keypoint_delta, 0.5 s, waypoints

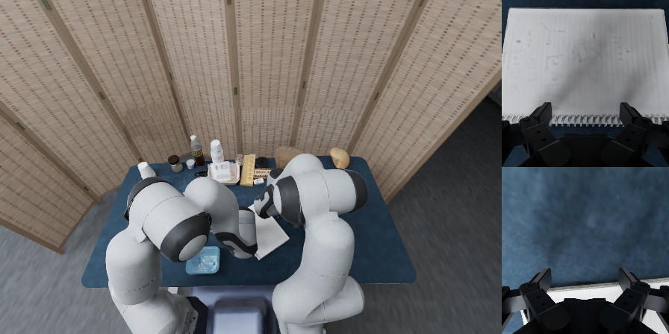R 112 1054 566, 3 100 2, 47 0 -88, 85. L -34 1049 437, 35 91 23, 55 0 -83, 85. Camera 1082, -1 77 63, 100 1 0

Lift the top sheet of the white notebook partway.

R495509498500500499501499500 L499504499502500499502501499
